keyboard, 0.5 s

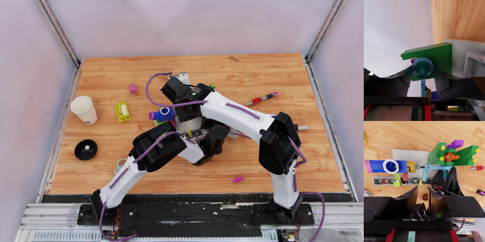R -7 801 507, -8 82 57, 95 -12 30, 27. L 72 863 577, 13 9 99, -19 98 -6, 58. Camera 955, -3 86 51, 100 4 0

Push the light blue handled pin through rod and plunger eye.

R> a1 f9 w1 l1 x1 L> x41
